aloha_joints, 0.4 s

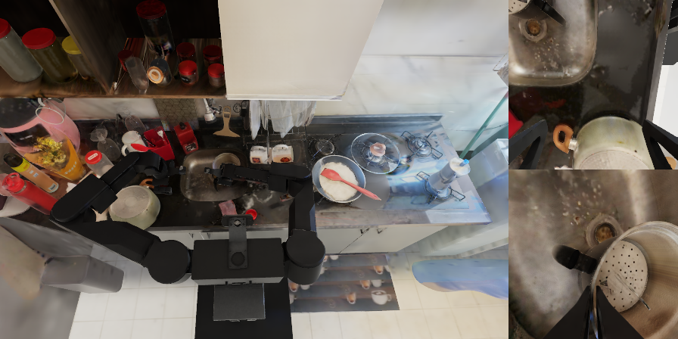R joints -67 9 93 -78 -50 3 60, 483 88 23, 35 25 -90, 93 -19 31, 6. L joints 96 -65 -100 100 85 -55 -72, 366 297 193, 0 -18 -98, -100 -1 0, 95. Camera -172 -27 1234, 50 -3 -87, -3 -100 2
[1.682, -1.138, -1.747, 1.741, 1.488, -0.958, -1.249, 0.95, -1.175, 0.150, 1.623, -1.368, -0.874, 0.046, 1.044, 0.06]

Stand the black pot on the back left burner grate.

[1.682, -1.138, -1.747, 1.741, 1.488, -0.958, -1.249, 0.96, -1.293, 0.185, 1.531, -1.525, -0.990, 0.032, 1.201, 0.00]
